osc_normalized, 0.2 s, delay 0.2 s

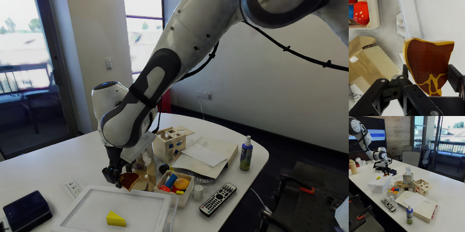R 638 230 179, 4 -7 -100, -24 97 -8, 57. Camera 149 530 629, 60 -71 -37, -77 -63 -3

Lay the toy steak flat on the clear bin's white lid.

[0.048, 0.119, -0.019, 0.035, 0.006, -0.026, 0.05]
